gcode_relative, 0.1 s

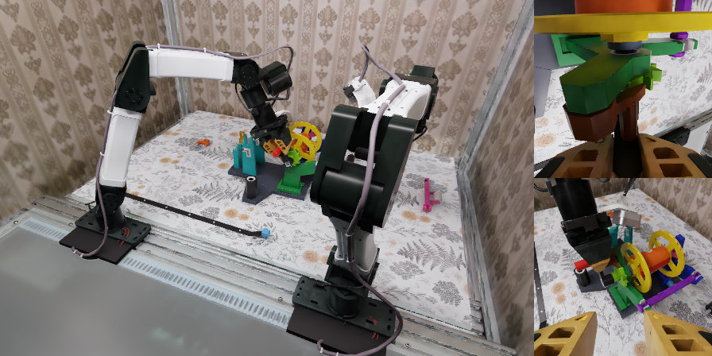R 267 -206 272, 42 79 -45, 89 -46 1, 32. L 290 -60 166, -1 -48 -88, 3 -88 48, 16. Camera -405 -304 598, 76 31 -58, 38 -92 0

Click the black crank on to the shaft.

T2 G91 G1 X0.2 Y0.4 Z-0.5 A-0.1 B0.1 C-0.2 S0.0
